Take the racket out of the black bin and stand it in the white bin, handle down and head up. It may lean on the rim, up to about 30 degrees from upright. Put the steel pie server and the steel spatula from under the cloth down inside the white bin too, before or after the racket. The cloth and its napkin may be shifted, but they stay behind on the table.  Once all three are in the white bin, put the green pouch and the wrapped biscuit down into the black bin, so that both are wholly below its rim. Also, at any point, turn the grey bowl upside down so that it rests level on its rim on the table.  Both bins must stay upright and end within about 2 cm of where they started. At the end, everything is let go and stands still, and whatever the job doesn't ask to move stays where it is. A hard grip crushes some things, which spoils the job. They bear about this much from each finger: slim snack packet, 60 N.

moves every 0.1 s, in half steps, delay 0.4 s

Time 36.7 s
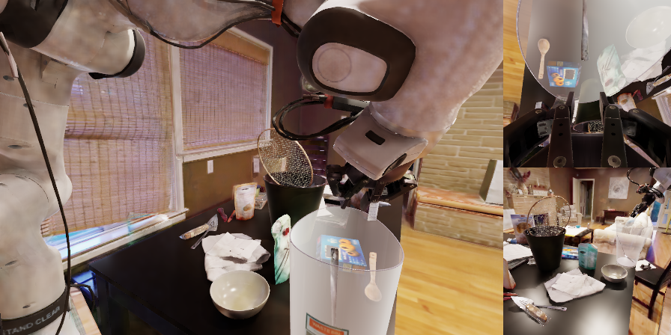C512 R549539357504576565401495511032e434467350

hold
hold
hold
hold
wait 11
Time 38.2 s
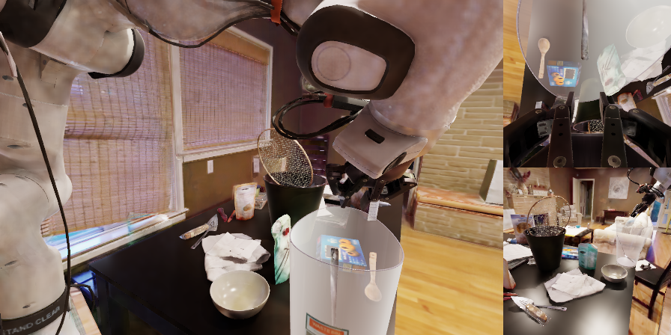C512 R548538357504576565401495511032e434467350

hold
R491502519499492492500
R477502537500484486500
R462504560499476478500
R453504573498470470500
R460504560499476474500
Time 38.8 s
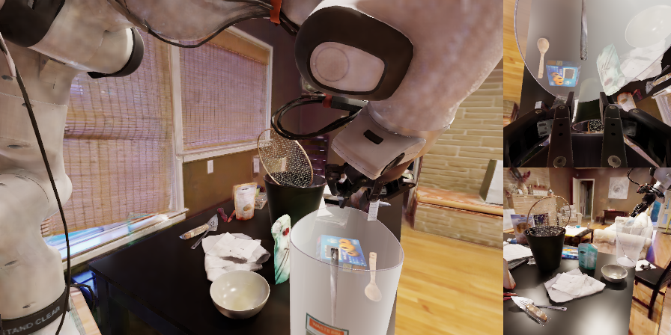C512 R548538358503576565401495511032e433466350

R456506562499474474500
R454510561500472470500
R459514554500476472500
R456518560500474470500
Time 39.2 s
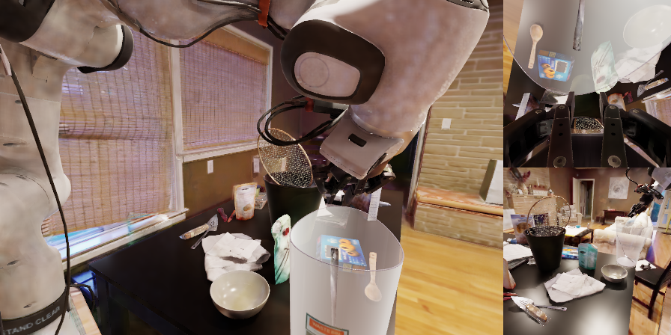C512 R543538366502575566400504499032e428464351

R452520565498472470500
R459518554498474472500
R457522558498474470500
R457528558500472468500
